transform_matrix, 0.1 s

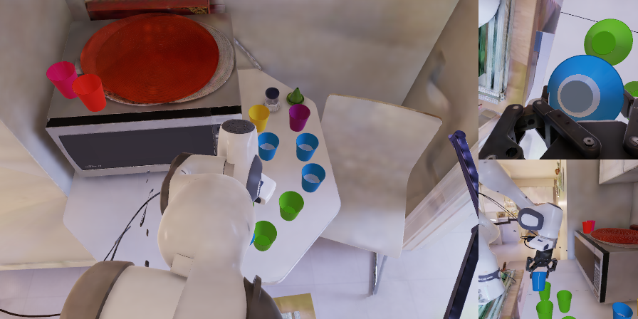R 279 -114 180, -25 5 -97, 95 21 -23, 76. Camera -96 -73 1093, 54 -7 -84, -13 -99 0
matrix: -0.196 0.949 -0.247 0.279 0.976 0.214 0.049 -0.114 0.100 -0.232 -0.968 0.180; gripper: 0.076

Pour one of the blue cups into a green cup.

matrix: -0.189 0.949 -0.251 0.283 0.978 0.205 0.036 -0.120 0.086 -0.239 -0.967 0.184; gripper: 0.037
